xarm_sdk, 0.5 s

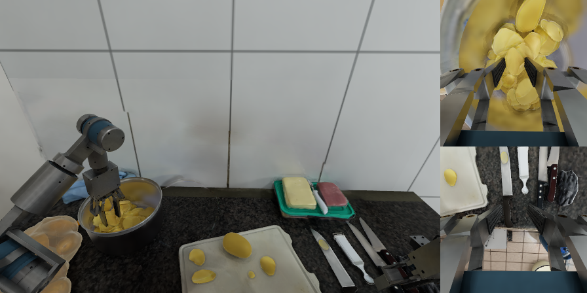R 289 -388 140, 26 0 -97, 0 -100 1, 52. L 546 365 75, 6 14 -99, 83 -56 -3, 39. Base. Camera 43 4 641, 87 -2 -50, -2 -100 0
right.set_servo_cartesian([289.3, -388.4, 139.8, 179.7, -15.1, 0.4])
right.set_gripper_position(476)
left.set_servo_cartesian([546.0, 364.9, 75.3, -178.5, -8.5, 55.9])
left.set_gripper_position(352)
base.move(0.0, 0.0, 0.0)

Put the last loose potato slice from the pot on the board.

right.set_servo_cartesian([289.4, -388.3, 140.0, 179.7, -15.1, 0.4])
right.set_gripper_position(491)
left.set_servo_cartesian([544.4, 366.9, 79.4, -178.2, -8.6, 55.9])
left.set_gripper_position(187)
base.move(-0.1, -0.1, 0.0)
